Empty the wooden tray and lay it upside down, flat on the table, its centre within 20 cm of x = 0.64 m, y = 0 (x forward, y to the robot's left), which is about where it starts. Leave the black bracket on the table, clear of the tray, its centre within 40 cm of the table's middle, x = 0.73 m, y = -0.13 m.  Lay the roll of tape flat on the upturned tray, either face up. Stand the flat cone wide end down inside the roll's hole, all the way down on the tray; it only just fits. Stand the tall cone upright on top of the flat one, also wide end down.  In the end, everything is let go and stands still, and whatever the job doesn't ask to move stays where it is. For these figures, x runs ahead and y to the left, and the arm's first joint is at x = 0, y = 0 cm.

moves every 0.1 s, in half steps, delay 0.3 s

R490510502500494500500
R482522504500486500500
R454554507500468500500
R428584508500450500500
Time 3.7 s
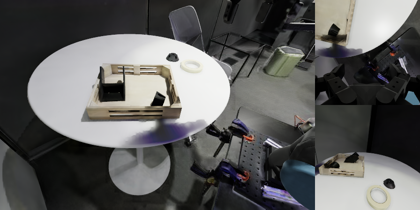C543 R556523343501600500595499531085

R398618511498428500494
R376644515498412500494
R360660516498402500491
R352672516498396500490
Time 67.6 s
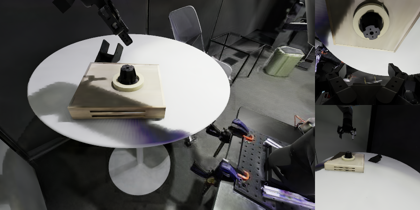C543 R487543362554583514475500597080

hold
hold
hold
hold
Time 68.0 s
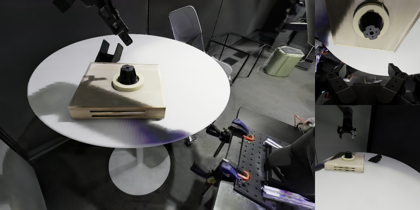C543 R487543362554583514475500597080

done
